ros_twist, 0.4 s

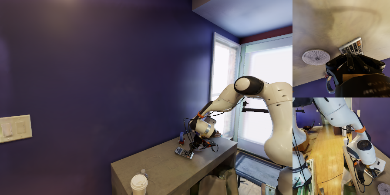R 538 -214 36, 40 13 -91, 24 94 24, 0. Camera 135 740 636, 70 -71 -13, -71 -70 -1

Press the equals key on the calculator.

twist: {linear: {x: 0.008, y: -0.001, z: -0.010}, angular: {x: 0.00, y: 0.00, z: 0.00}}
gripper: {position: 0.000}
